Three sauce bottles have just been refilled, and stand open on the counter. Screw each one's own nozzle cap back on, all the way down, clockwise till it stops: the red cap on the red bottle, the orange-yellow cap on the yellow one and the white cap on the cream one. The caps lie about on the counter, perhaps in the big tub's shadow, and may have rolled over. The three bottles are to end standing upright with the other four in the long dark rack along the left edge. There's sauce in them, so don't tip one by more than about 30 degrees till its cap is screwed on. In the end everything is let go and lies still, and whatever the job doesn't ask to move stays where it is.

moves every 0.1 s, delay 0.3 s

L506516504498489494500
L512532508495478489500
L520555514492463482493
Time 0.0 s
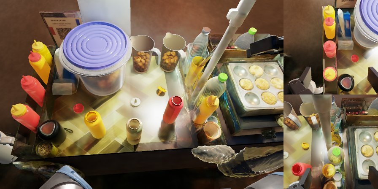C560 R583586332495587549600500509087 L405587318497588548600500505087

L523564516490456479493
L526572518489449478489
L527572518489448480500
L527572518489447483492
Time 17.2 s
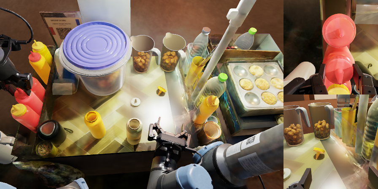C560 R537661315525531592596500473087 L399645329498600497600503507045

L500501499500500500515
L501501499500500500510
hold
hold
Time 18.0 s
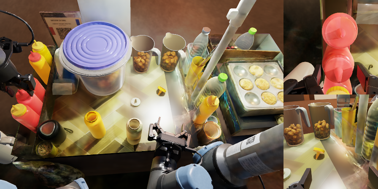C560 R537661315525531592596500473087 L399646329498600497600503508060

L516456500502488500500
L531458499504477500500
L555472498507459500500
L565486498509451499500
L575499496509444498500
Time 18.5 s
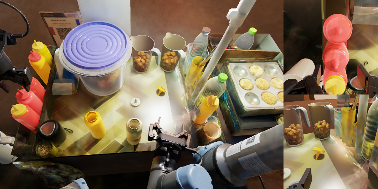C560 R537661315525531592596500473087 L402635329498600498599502515060

L574501496509445497500
L572507494507445496500
L546506495505464497500
L545508494504464497500
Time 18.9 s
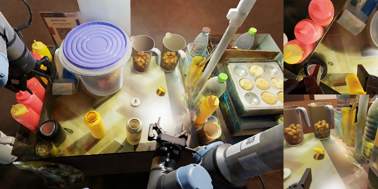C560 R537661315525531592596500473087 L425630328498600507572497569060

L526504497502478498500
L544511494503464497500
L526509496502478498500
L544515493503465497500
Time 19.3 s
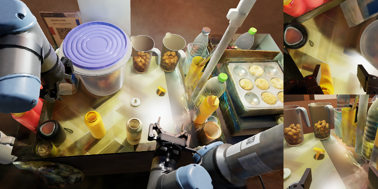C560 R537661315525531592596500473087 L444632326497599512530489595060

L526509496501478498500
L542516494502465497500
L524511497501478498500
L542518495502464497500
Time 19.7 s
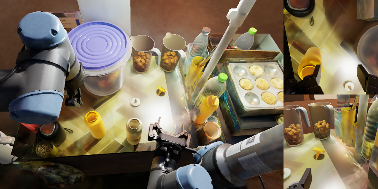C560 R537661315525531592596500473087 L457636324496599514494486599060

L524511497501478498500
L541522502501463496500
L544527510501458495500
L555540523499444493500
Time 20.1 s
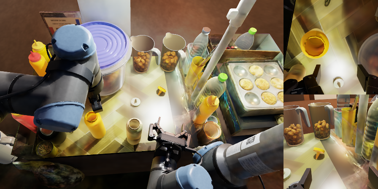C560 R537661315525531592596500473087 L469641322494599514459485590060

L550541533498446493500
L541543544496450493500
L537543548495454493500
L530545547495459494500
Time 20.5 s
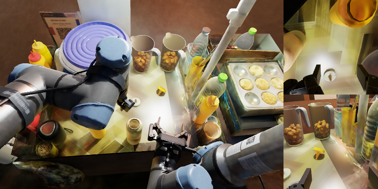C560 R537661315525531592596500473087 L485651326494599511417489555060

L527548543495463495500
L515544526496477498500
L508538513498489499500
L500522502
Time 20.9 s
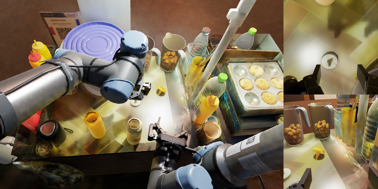C560 R537661315525531592596500473087 L498667343498600502400498501060

L500511501
hold
hold
L501514500
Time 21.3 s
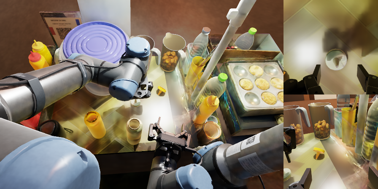C560 R537661315525531592596500473087 L501679348500600500401500487060

L502528500
L502534499
L501530499
L500517499
L500509499
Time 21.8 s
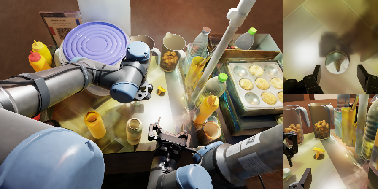C560 R537661315525531592596500473087 L502684348500600500401500486060

L500502500500500500460
L500501500500500500460
L500501500500500500460
L500501499500500500460
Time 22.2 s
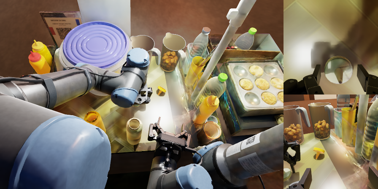C560 R537661315525531592596500473087 L502690348500600500401500486059

L500501500500500500460
L500501500500500500460
hold
R494487489499499500500 L500484500
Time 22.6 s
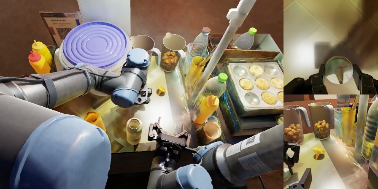C560 R537661315525531592596500473087 L502690348500600500401500486046

R488474479499498500500 L500468499
R479457464499496500500 L500447492
R477449458499496500500 L500439485
R467455451499494500500 L498435469
R460467451499493500500 L497436459
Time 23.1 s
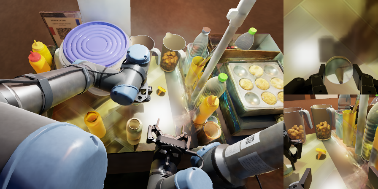C560 R534655310524532592597499475087 L502684347499600499401499486046

R453507461500492499500 L496438450
R452536473501493500500 L497438450
R446549489502494500500 L497439450
R440540496502495501500 L497439450
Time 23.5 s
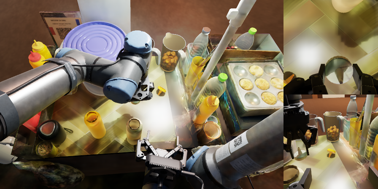C560 R520641292516533593599499483087 L501659333500600499401499486046

R456531509501497500500 L497464462
R476528516 L498487474
R496516515 L499504489
R498507507 L500501495
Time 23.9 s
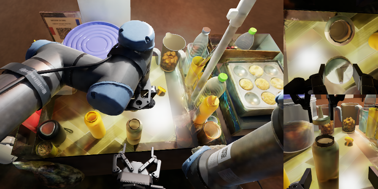C560 R503656289510531594599500489087 L500640318500600499401499486046

hold
hold
hold
R501506516 L502505488
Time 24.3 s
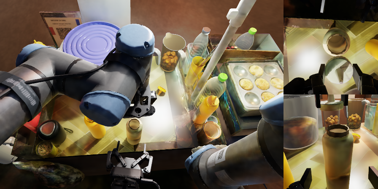C560 R499661293510531595599500490087 L499640313500600500401500486046

R503512532 L504510476
R505515542500499500493 L504516473
R504513539500499500493 L503518481
R503508523500499500493 L501518491
R502503510 L501515496
R500500499500500500460 L500508500
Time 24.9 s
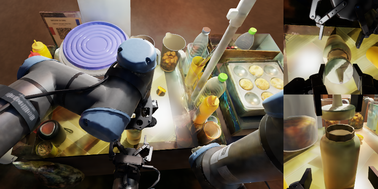C560 R500665304509531595600500490084 L500643306500600500401500486046

R500500500500501500460 L500505500
R500500500500500500460
R500500500500500500460
R500500500500500500460
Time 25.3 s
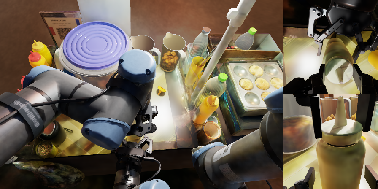C560 R501666308509531595600500491061 L501648304500600500401500486046

R500500499500500500460
R500500500500500500460
hold
L500502500
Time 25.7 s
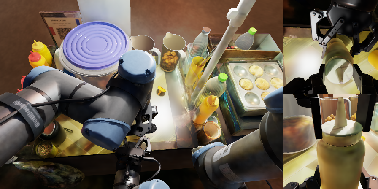C560 R501666308509531595600500490058 L501648305500600500401500486046

L500503500500501500490
L500503500
L500502500500513500490
L500502500500523500490
L500502500500532500490
L500502499500531500490
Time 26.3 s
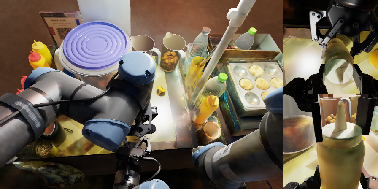C560 R501666308509531595600500490058 L501649304500600500401500489046

L499502499500534500490
L500503500500549500490
L499502500499535500490
L501503500500556499490
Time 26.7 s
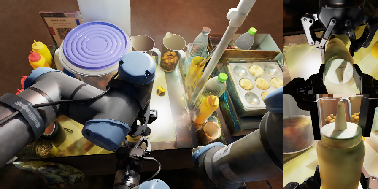C560 R501666308509531595600500490058 L501649305500600500401500516046

L499504500500557500490
L499503499500542500490
L500504499500548500490
L500504500500566500490
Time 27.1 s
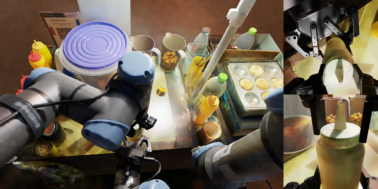C560 R501666308509531595600499490058 L501649305500600500414500551046

L500503500500549500490
L500504500500555500490
L500505500500573500490
R498499501 L499505500500566500490
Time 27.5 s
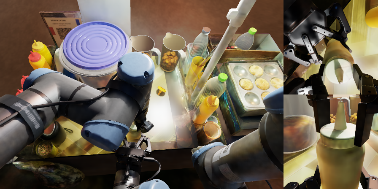C560 R501667308509531595600500490058 L501649304500600500428500569046

L500506501500594500490
L499506500500576500490
L499506499499565501490
L500508500500594500490
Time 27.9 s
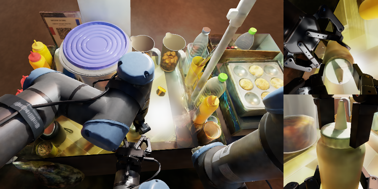C560 R501667308510531594599500490058 L501649305500600500465500594046

L500500500500500500490
L500500500500500500490
L500498500500485500490
L500497501500505500490
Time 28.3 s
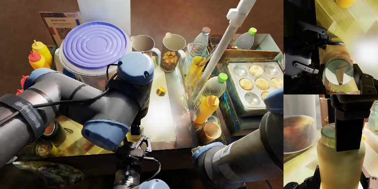C560 R501667308509531595600500490058 L501650305500600501503499600046

L500498501
L500498501
hold
hold
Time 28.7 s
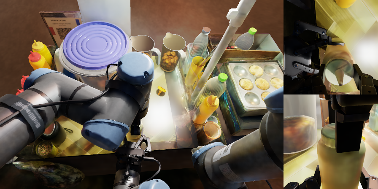C560 R501666308509531595600500491058 L501650305500600500496500600046

L501498501500508500490
L501499501500517500490
L501499501500524500490
L501499500501524500490
L500499500501516500490
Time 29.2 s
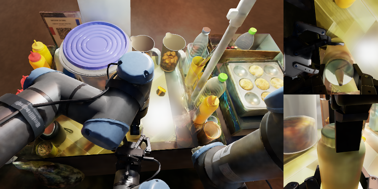C560 R501666308509531595600500491058 L501649305500600500501500600046

L500499500501507500490
R500501499500500500529
R500501499500500500529 L500498500
R501501499500500500530 L500482500
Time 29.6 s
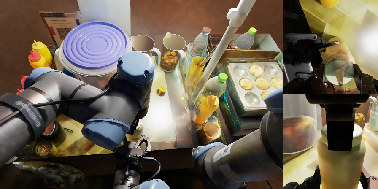C560 R501666308509531595600500491059 L501649305500600500526500597046

R501501500500500500521 L500467500
R500496486500500500508 L495448502503504498490
R498491473 L489442503505507496490
R498486462497501502500 L477436505511515493490
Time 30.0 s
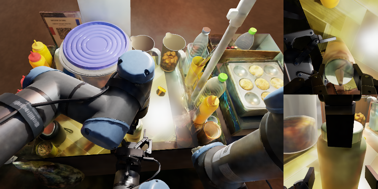C560 R501666308509531595600500491084 L501646305500600500526500597046

R501485462495502503500 L469436507515520491490
R511492498486505507495 L458439507519526491490
R521500534480507510495 L454441507520528492490
R529506565475510512491 L446449501515530496490
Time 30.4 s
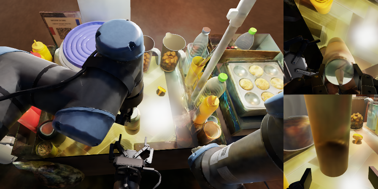C560 R500662297509534594599501490087 L494622306508599511540487591046

R529506565476510511500 L441455497511531500490
R529506565476511510492 L434467490503531506490
R529506564476512509500 L431474486498531509490
R528506564476513508492 L427482484493530511490
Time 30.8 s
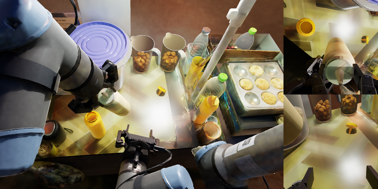C560 R507663310512556582598509480080 L479605307521595524565468569046

R527507564476514507500 L426486486492529511490
R528507564476514507492 L424490489493525512490
R528507564476515506500 L424492492494523513490
R527513560478514504493 L426496494495518512490
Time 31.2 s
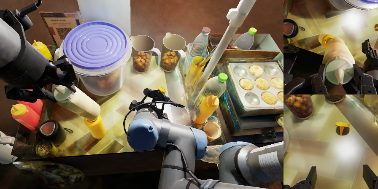C560 R518665333515579560592511462072 L454596303518597514589478540046

R526519556481513502500 L429499496495515510490
R519526537488508501500 L434503496497509507490
R512527522494504501500 L437505497498506505490
R504519505 L448506497499502502490
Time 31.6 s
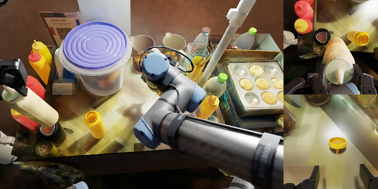C560 R528670358518594529582502442062 L424594300504600502599495513046

R503509502 L458507497
L478505498
L490503499
hold
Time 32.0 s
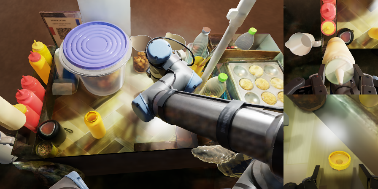C560 R531676363518596523579500439062 L406595299500600500600500508046

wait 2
L499508499500501501490
L499515498499501502490
L499522498
L500523499
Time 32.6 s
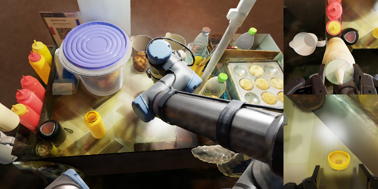C560 R532677363518596523579500439062 L402596299500600500600500508046

L500530500
L500534500
L500545500
L500551500
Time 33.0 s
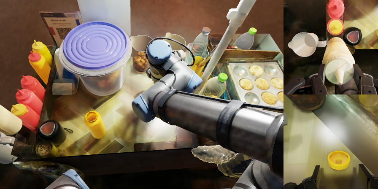C560 R532677363518596523579500439062 L402604298499600499600501508046

L500557499
L500556500
L500556500
L500555500
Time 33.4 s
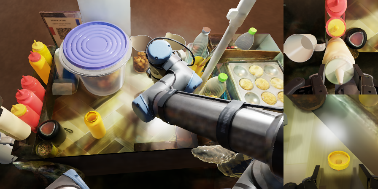C560 R532677363518596523579500439062 L402620298499600499600501508046

L500545500
L500533500
L500516500
L500507499
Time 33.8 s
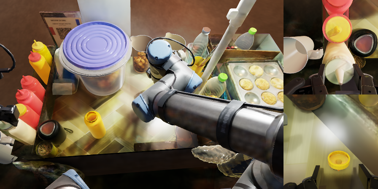C560 R532677363518596523579500439062 L402640298499600499600501508046

L500501500500500500514
L500501500500500500514
L500501500500500500514
L500501500500500500509
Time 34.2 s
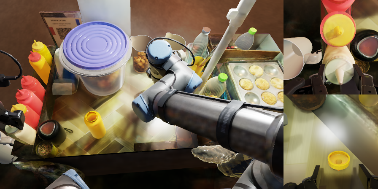C560 R532677363518596523579500439062 L402646298499600499600501507046

hold
hold
hold
hold
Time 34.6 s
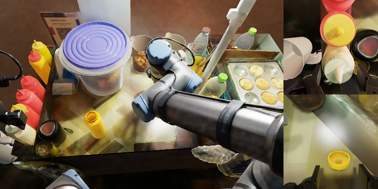C560 R532677363518596523579500439062 L401646298499600499600501508060

R502510502
R504520503
R506528505
R505527504
R505523504
R504520503
R503512502
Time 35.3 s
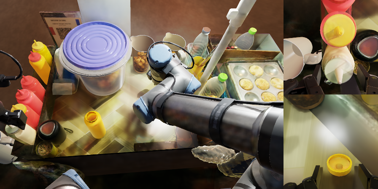C560 R533683364518596523579500439062 L401646298499600499600501508060

R501507501
R500502500500500500460
R500502500500500500460
R500501500500500500460
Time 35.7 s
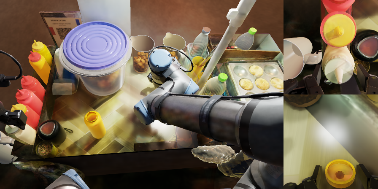C560 R534689365518596523579500439062 L401646298499600499600501508060

R500501500500500499460
R500501500500500499460
R500501500500500499460
hold
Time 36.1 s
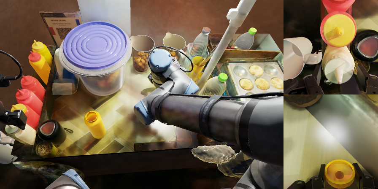C560 R534689365518596523579500439045 L401646298499600499600501508060

hold
R499486498 L501483500
R497471496 L501467500
R489452490501504507490 L515451506499502494500
R481446485501508512490 L529451512498503489500
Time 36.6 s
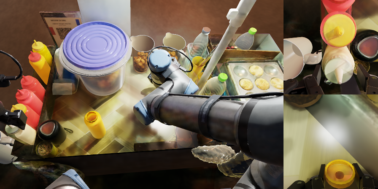C560 R534689365518595523579499439045 L401646298499600499600501507060

R469445474501516524490 L551459522497506480500
R461448468499521531490 L563471526497506476500
R455449463497525537490 L571478530497508472500
R454449463495526537490 L571478530498507472500
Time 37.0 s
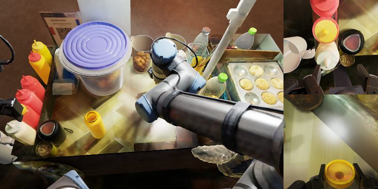C560 R530673361511597523575507434045 L408631301508600497600492505060

R454450462492525537490 L570477530498507472500
R454450462489525538490 L570478529499507472500
R454450461486523538490 L570477530499507472500
R455449461484522537490 L570478530500506472500
